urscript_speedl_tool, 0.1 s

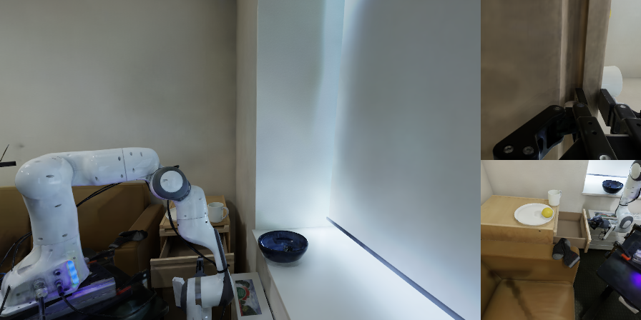R -185 615 1031, -14 -15 98, 3 -99 -15, 22. Camera 737, 0 14 99, 100 0 0

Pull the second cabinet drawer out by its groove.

speedl(in_tool([0.001, 0.001, -0.005, 0.00, 0.00, 0.00]), a=5)
rq_move(254)
